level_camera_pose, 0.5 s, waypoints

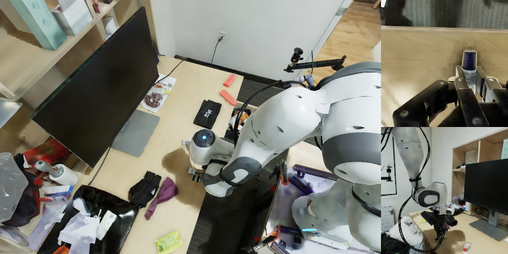R 40 905 293, 0 100 0, -33 0 -94, 18. Camera 921, 0 86 51, 100 0 0
R510726323500600500467500406018

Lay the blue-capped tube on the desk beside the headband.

R510725323501600500466500406034
